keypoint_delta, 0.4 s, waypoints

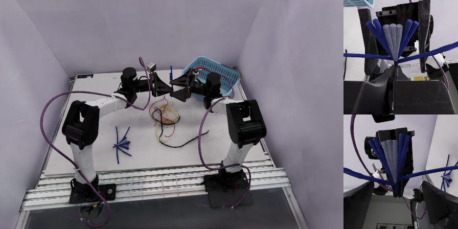R -4 608 570, -95 -3 31, -1 100 6, 81. L -13 607 562, 99 1 16, 4 -98 -18, 3. Camera 864, -1 82 57, 100 1 0

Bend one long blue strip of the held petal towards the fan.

R498474517497543540509542463 L500499500500505501500496499
